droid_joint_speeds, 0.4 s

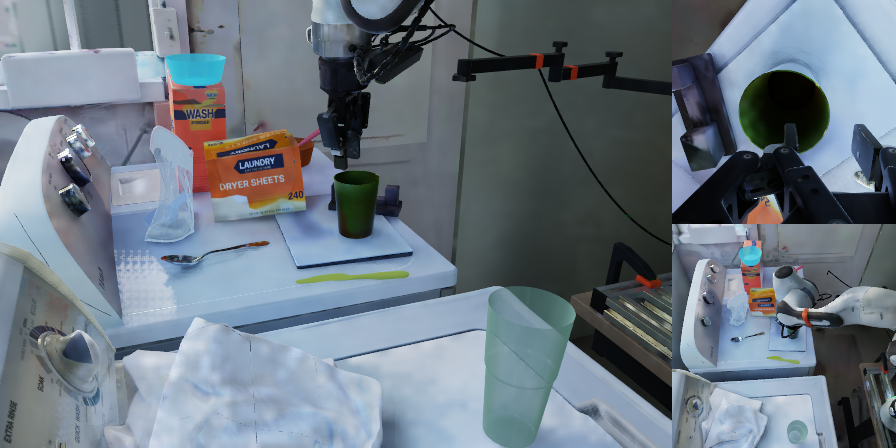R joints -20 19 -21 -100 1 117 5, 485 -413 154, -8 -7 -99, 72 69 -11, 40. Camera 817 486 445, -30 -87 -39, -94 33 0

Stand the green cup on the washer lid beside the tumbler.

[-0.01, 0.11, 0.02, -0.11, 0.04, 0.21, -0.01, 0.53]
